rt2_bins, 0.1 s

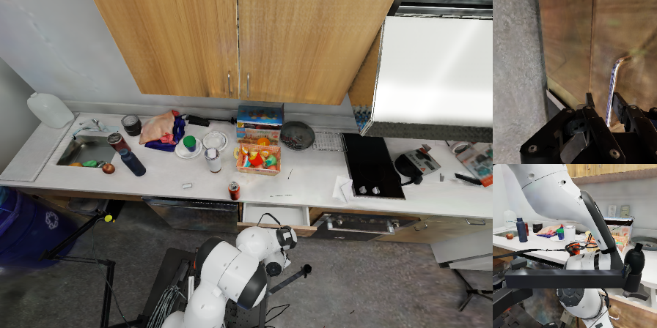R 508 -161 81, 57 6 -82, 79 24 57, 30. Camera 188 -96 1340, 49 18 -85, 36 -93 1

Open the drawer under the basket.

0 128 128 128 128 128 128 168
